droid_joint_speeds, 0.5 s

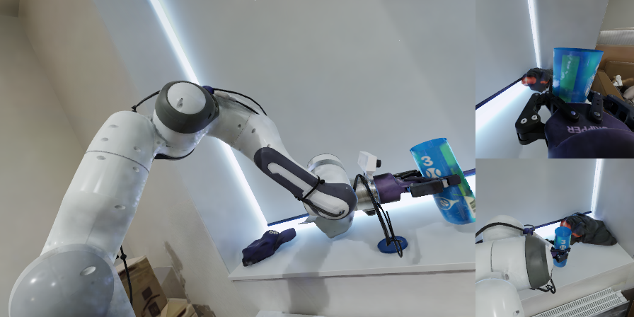R joints 1 42 -10 -102 -116 127 -29, 731 -258 162, 55 -82 -17, -83 -55 -2, 76. Camera 35 -463 410, 60 80 3, 72 -52 -45

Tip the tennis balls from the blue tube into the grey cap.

[0.00, 0.08, -0.01, 0.05, -0.03, -0.03, 0.06, 0.59]
